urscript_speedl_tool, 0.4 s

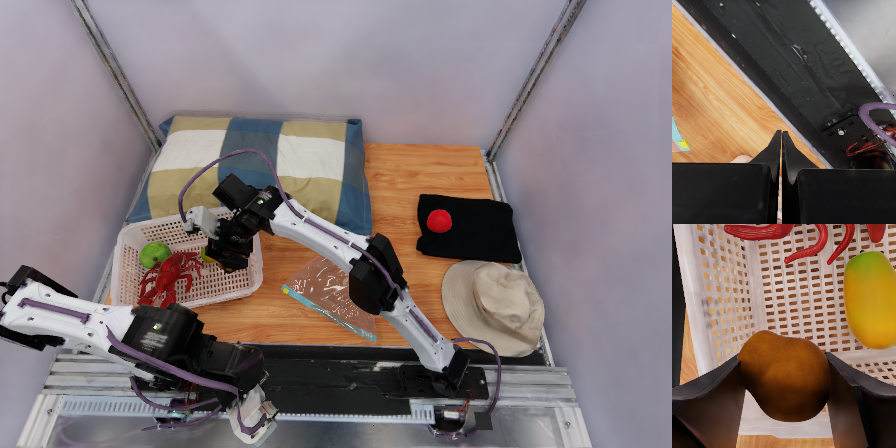R -240 776 396, -67 73 -16, -14 9 99, 55. L -141 718 127, 38 92 -10, -68 20 -71, 0. Camera 919, 2 84 54, 100 -2 0

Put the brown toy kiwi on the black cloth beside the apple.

speedl(in_tool([-0.056, 0.044, -0.117, -0.29, -0.05, 0.26]), a=5) # right
rq_move(217) # right
speedl(in_tool([0.000, 0.000, 0.000, 0.00, 0.00, 0.00]), a=5) # left
rq_move(255) # left
